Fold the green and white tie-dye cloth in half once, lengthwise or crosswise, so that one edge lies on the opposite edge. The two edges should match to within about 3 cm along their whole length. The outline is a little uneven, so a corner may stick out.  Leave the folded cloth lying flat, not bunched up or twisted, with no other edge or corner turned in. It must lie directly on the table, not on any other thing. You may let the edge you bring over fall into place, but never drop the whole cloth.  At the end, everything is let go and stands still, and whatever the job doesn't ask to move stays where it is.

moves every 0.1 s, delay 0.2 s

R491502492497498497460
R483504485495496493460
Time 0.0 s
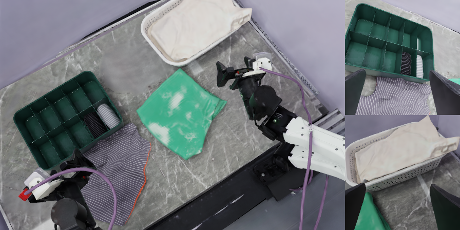C573 R541722367475502597596512525086 L422712286448524582572461557086

R472506476491494489468
R468502473490494488500
R473501477491496488500
R476507477490497487500
R478511476489498486500
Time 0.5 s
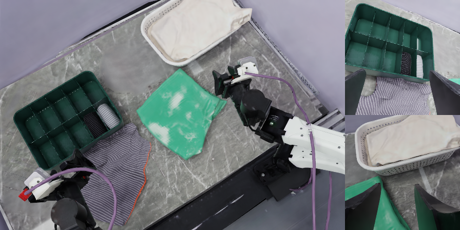C573 R529724358464514592593503536045 L422712286448524582572461557086

R479510477490498487500
R477509476490498487500
R477510475490498487500
R479509477491498488500
R478510476490498487500
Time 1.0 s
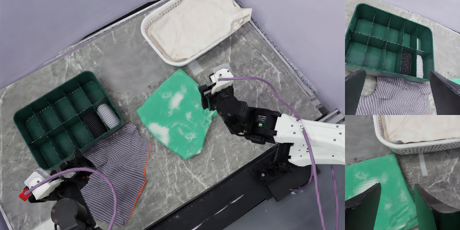C573 R518729348461532586589492544045 L422712286448524582572461557086

R479511475490498487500
R480510477491498488500
R479513475491497488500
R479515474490496487500
R478514476490496488500
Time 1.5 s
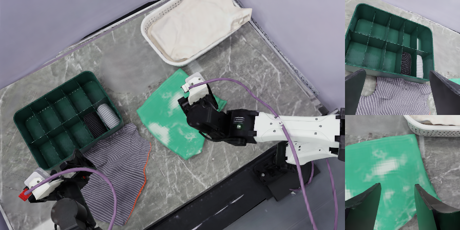C573 R508735338461549578584483552045 L422712286448524582572461557086

R476516474489495488500
R477519473489494487500
R479518475489495488500
R479522474489494487500
R480525474489494487500
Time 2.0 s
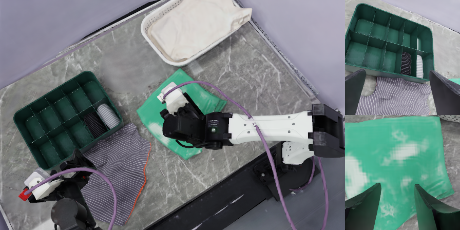C573 R497742329465564568576476561045 L422712286448524582572461557086

R482523476490494488500
R485525477490494488500
R488523480490494489500
R490521484491495491500
R491518486493496492500
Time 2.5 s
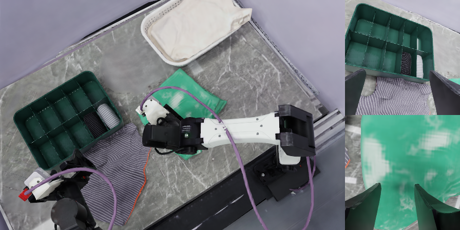C573 R491753321472578556566473570045 L422712286448524582572461557086

R494512489495496494500
R494508491496497495500
R495506493497497496500
R496505495497497496500
R497506495498497496500
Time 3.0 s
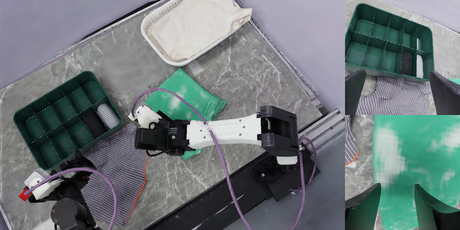C573 R488760317476584549562474574045 L422712286448524582572461557086

R497506496498497496500
R497505497498497496500
R496505497498497496500
R497502498499497497500
R498499499
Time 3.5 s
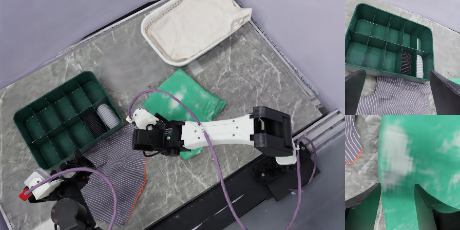C573 R488764316478586545559475576045 L422712286448524582572461557086

R499497500
R499496501
R499496501
R499496501
R499496501
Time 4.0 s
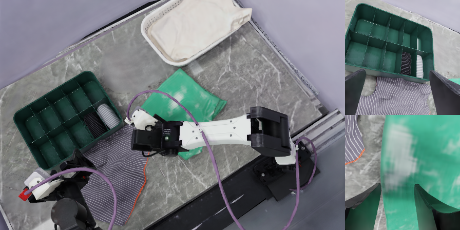C573 R487765315479587544558475577045 L422712286448524582572461557086

R499498501
hold
hold
hold
hold
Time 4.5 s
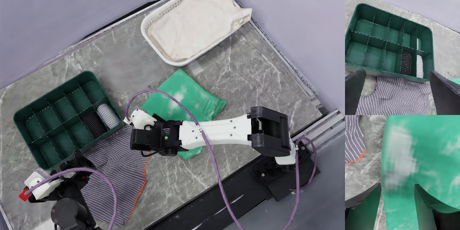C573 R487764315479587544557474578045 L422712286448524582572461557086

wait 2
R499501499
R498503496
R498504495
R498506495
R497507495
R497507497
R497509498
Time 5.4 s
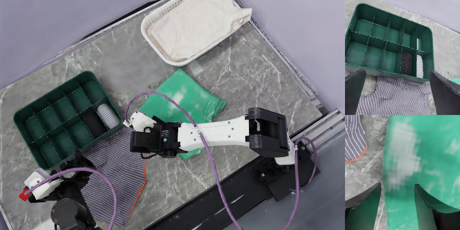C573 R487765314480588544556473579045 L422712286448524582572461557086

R497510499502502502500
R498510499502502502500
R499511499502502502500
R501513499501502502500
R502515500501503501500
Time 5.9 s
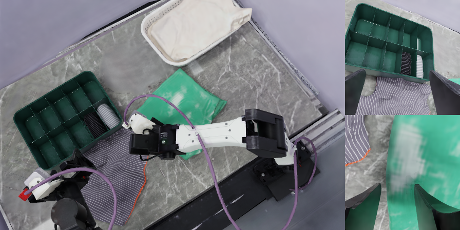C573 R486767313479587544555473579045 L422712286448524582572461557086

R502516500501503501500
R501516500501503501500
R502515500
R502515500
R502515500
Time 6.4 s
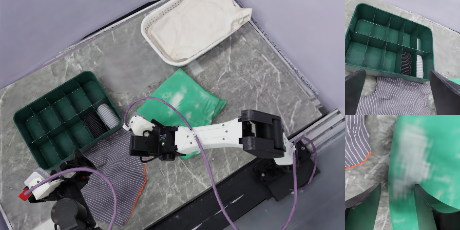C573 R486771313479587545556473579045 L422712286448524582572461557086

R502515500
R502516500
R502517500
R500500500500500500500
hold
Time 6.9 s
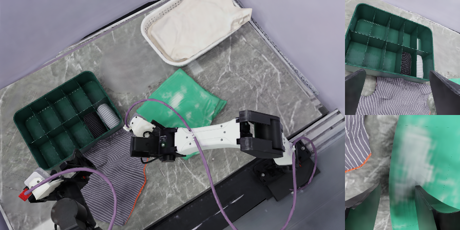C573 R486772313479587545556472578045 L422712286448524582572461557086

hold
hold
R500501500500500500460
R500501500500500500460
R499502499499500501468
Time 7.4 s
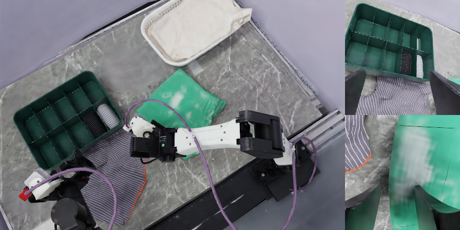C573 R486772314479586547555471578033 L422712286448524582572461557086

R501504498498500500492
R501504498498500500492
R501504498498500500492
R501504498
R501503499
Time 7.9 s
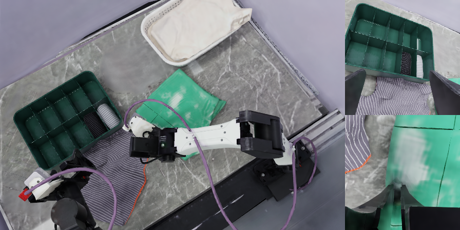C573 R486771314479586546555472578009 L422712286448524582572461557086

R501503499
R501502499
R501502499
R501502499
R501501499
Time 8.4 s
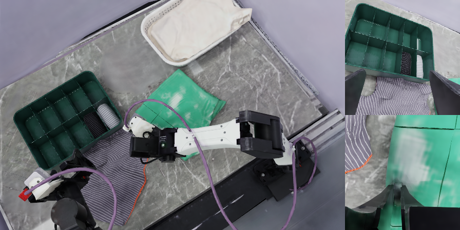C573 R486772313478586546555472579009 L422712286448524582572461557086

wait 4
R501488500497502502492
R502475500495503504492
R502457501491503507492
R502440501488502510492
R501426503486502513492
R499417505485502515492
R498415505484501517492
R500417504482500518492
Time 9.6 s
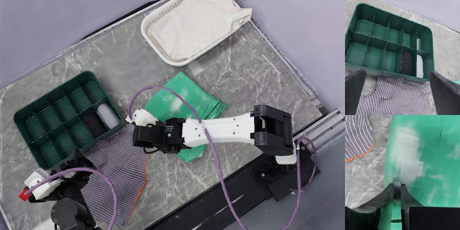C573 R487760313473591532559490580009 L422712286448524582572461557086

R507424510483499517492
R514429517484498517492
R520443525486498515492
R523453530489496514492
R519463524493495512492
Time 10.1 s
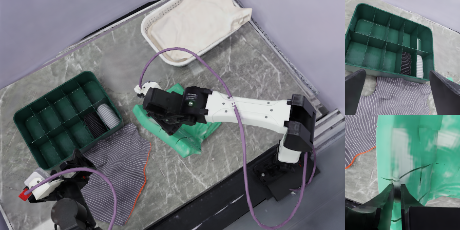C573 R490739320460591513564518575009 L422712286448524582572461557086

R520473524494494512492
R522479525494494512492
R521483523495494511492
R521486528497495512492
R520489528498494513492
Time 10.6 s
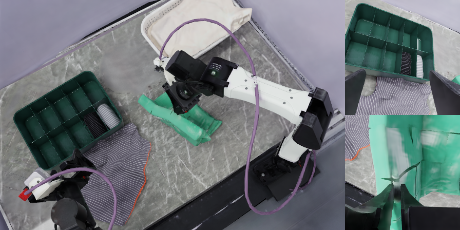C573 R500735332452588500563534570009 L422712286448524582572461557086

R517490523499494512492
R515495526500494512492
R513500527501494512492
R511502524502494511492
R511510525502495510492
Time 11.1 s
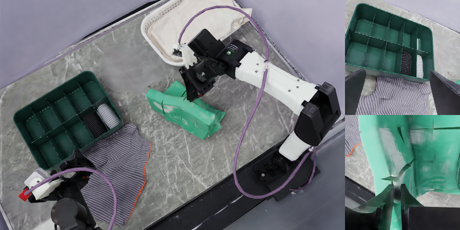C573 R508739341446584493560545566009 L422712286448524582572461557086

R510516526502495509492
R507517523502495508492
R507522524503495507492
R507525523503495507492
R505521519504495507492
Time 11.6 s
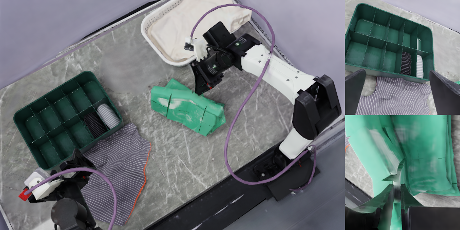C573 R515747349442581489559551563009 L422712286448524582572461557086

R504523519504496507492
R502521516504495506492
R501519515504495506492
R500517514504496506492
R499513512505496505492
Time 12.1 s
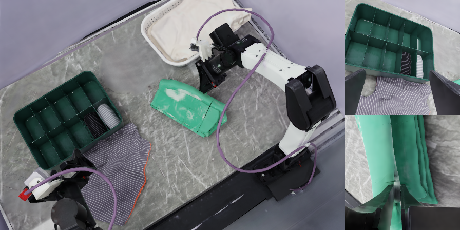C573 R519759354440579487556553563009 L422712286448524582572461557086

R498508511505497505492
R497505511505497505492
R498504510505497504492
R498503510505497504492
R498503510505498504492
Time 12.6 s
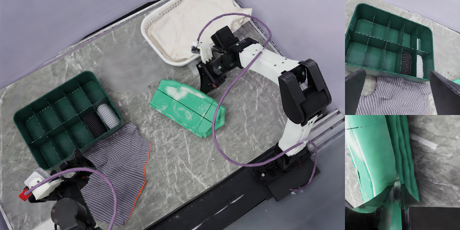C573 R520765355439578486555554563009 L422712286448524582572461557086

R499503510504498503492
R499502510504498503492
R499500510505498503492
R499498510505498503492
R499496510505498502492
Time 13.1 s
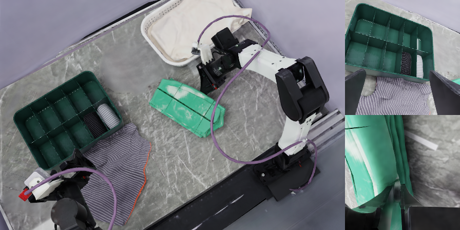C573 R520768356438577485554555563009 L422712286448524582572461557086

R499496509505499502492
R499495509505499502492
R499495509505499502492
R499495508504499502492
R499495507504499501492
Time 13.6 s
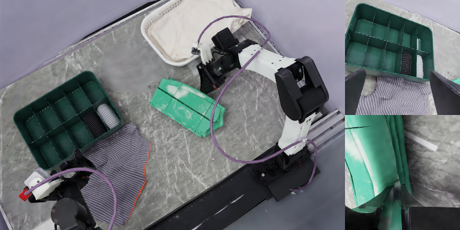C573 R520768356437577486553555564009 L422712286448524582572461557086

R499496505503499501492
R498496504
R498496504
R498496504
R499496503
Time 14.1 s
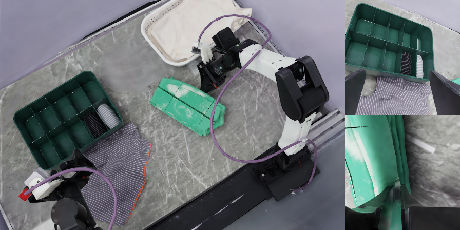C573 R520768357437576487552554566009 L422712286448524582572461557086

R499497502
hold
hold
hold
hold
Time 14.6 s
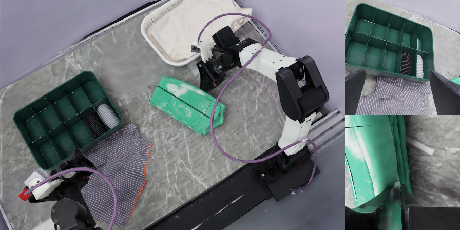C573 R519768358436576488551554567009 L422712286448524582572461557086

hold
R502500501500501500518
R503500502499501500518
R506499506499501500516
R507497508
R512492510
R518489509
R529476505497498499526
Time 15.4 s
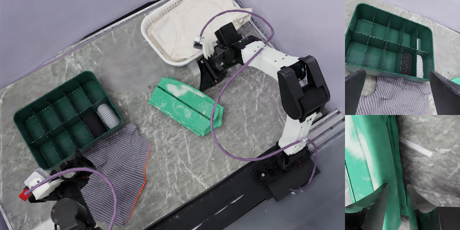C573 R521765363435576491553552567025 L422712286448524582572461557086

R537464499496497499526
R538456491495496499520
R536449484495495500500
R522463480495495501500
R511480478494495501500
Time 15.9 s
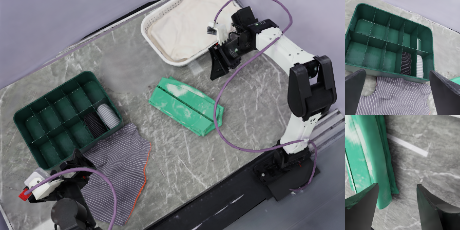C573 R533753370437577495555550567051 L422712286448524582572461557086

R503496478493496501500
R500501482493497501500
R499501486494497501500
R498501487495497502500
R498501489496498502500
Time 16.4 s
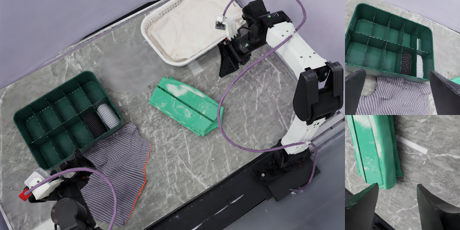C573 R537747367437577492554551567051 L422712286448524582572461557086

R498502493497499501500
R499503495
R500503497
R500503498
hold
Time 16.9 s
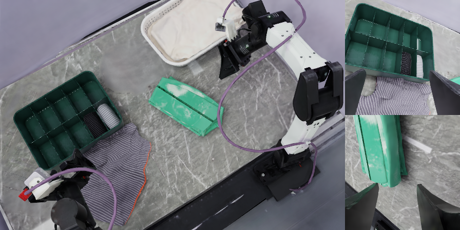C573 R536747365436576489552554567051 L422712286448524582572461557086

hold
hold
hold
hold
hold
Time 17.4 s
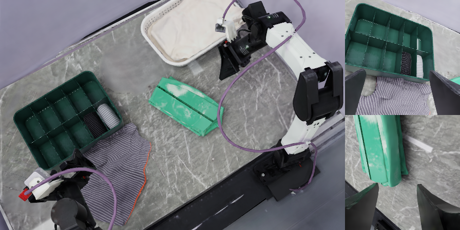C573 R536747365436576489552554566051 L422712286448524582572461557086

hold
hold
hold
hold
hold
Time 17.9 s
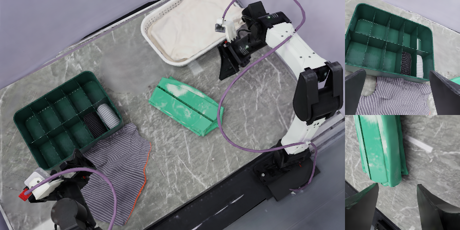C573 R536747365436576488552554566051 L422712286448524582572461557086

hold
hold
hold
hold
hold
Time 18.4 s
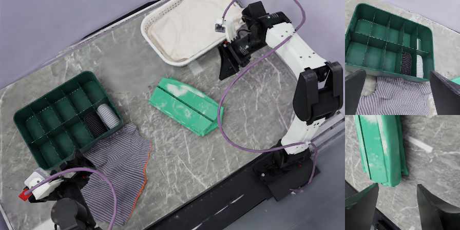C573 R536747365436576488552554566051 L422712286448524582572461557086

done
